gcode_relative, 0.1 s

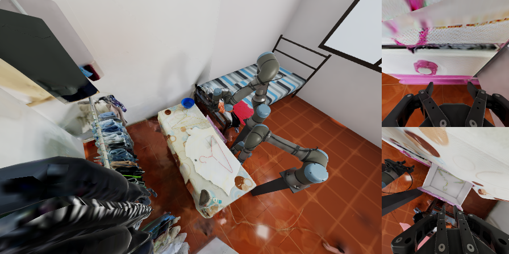R 332 -585 620, -1 0 -100, 61 -79 0, 24. L 308 -148 200, 69 13 -71, 18 -98 0, 88. Camera 878 236 1715, -18 -53 -83, -95 30 1

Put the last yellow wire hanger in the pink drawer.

T1 G91 G1 X5.5 Y-1.8 Z28.2 A0.0 B0.1 C2.8 S24.6
